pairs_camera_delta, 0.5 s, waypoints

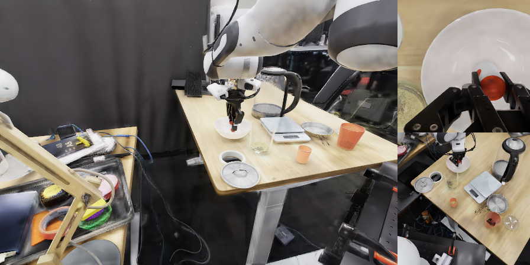R 146 -27 816, 1 88 48, -22 -46 86, 31. Camera 411, -1 -88 -48

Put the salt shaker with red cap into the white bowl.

position x=-1 y=-11 z=-7 grip=+41
